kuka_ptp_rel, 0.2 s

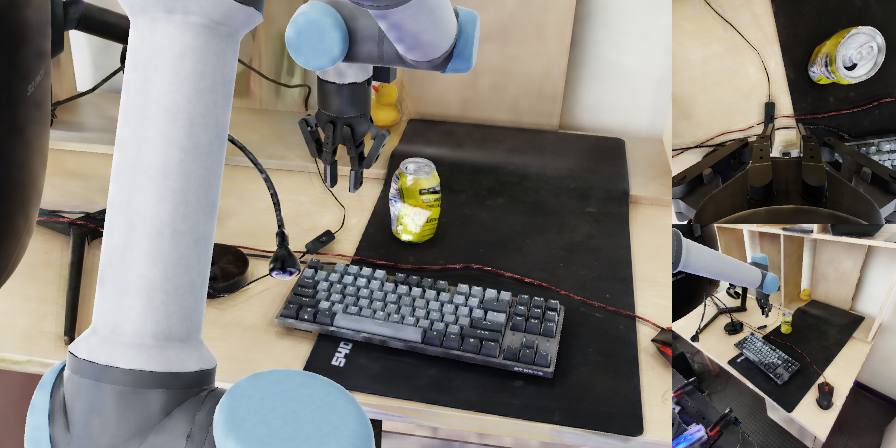R joints -186 -60 91 -120 -90 10, 657 68 129, -1 0 -100, -28 -96 0, 28. Camera -483 -107 712, 86 14 -50, 16 -99 0

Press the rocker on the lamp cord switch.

PTP_REL {A1 0.87, A2 1.50, A3 2.66, A4 -4.30, A5 0.20, A6 2.20}
GRIP(0.0)
